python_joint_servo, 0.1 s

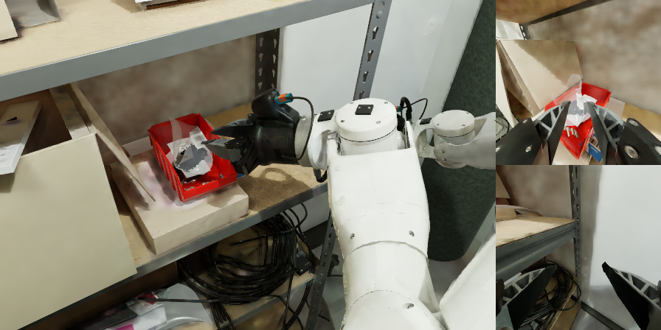R joints -124 -93 98 -99 -1 -7 8, 354 -241 -48, 94 -1 -33, -1 -100 -2, 78. L joints 63 -48 -23 -120 -56 5 72, 471 108 149, 95 5 -30, 5 -100 0, 30. Camera 159 566 599, 35 -65 -68, -88 -48 0
right.servo_j([-2.168, -1.618, 1.711, -1.729, -0.009, -0.125, 0.143])
right.gripper.move(0.078)
left.servo_j([1.104, -0.832, -0.400, -2.094, -0.980, 0.082, 1.253])
left.gripper.move(0.030)

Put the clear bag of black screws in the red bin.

left.servo_j([1.141, -0.806, -0.379, -2.178, -0.952, 0.084, 1.305])
